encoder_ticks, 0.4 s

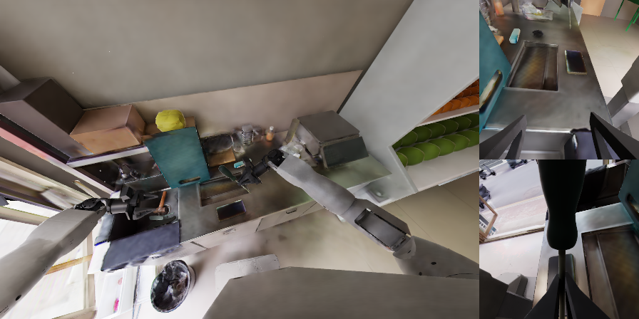R joints -25 -35 43 94 -25 -26 71, 474 4 190, -28 87 -41, 94 16 -29, 6. L joints 3 72 -30 -82 53 -17 74, 448 412 164, 9 -93 -35, -98 -14 12, 67. Torso joints -214. Base. Head -8 52. Camera 167 52 778, 60 -9 -79, -15 -99 0
1763,1649,2534,3117,1768,1756,2859,6,2086,2869,1707,1119,2656,1860,2894,67,-214,0,0,2048,1955,2639

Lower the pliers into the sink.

1875,1737,2449,3125,1625,1730,2767,0,2058,2838,1717,1002,2814,1982,2819,67,-214,0,0,2048,1955,2638
